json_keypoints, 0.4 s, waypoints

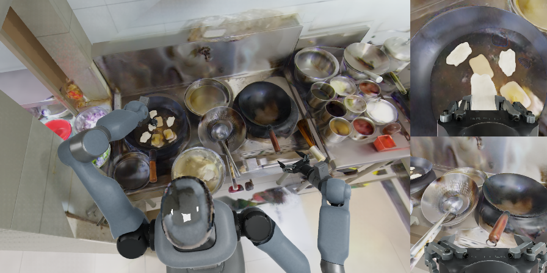R 309 -465 294, 77 28 -58, 36 -93 4, 103. L 617 213 220, 33 -3 -94, -31 -95 -8, 40. Camera -86 -47 1329, 47 -3 -88, -10 -99 -2
{"right": {"points": [217.1, -497.6, 363.5, 287.1, -407.2, 291.9, 331.8, -521.9, 296.9]}, "left": {"points": [577.3, 216.1, 333.4, 607.4, 183.9, 217.8, 625.8, 241.3, 222.4]}}

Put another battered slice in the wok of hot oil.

{"left": {"points": [630.7, 252.0, 269.0, 669.2, 228.2, 154.4, 677.6, 283.1, 159.4]}}
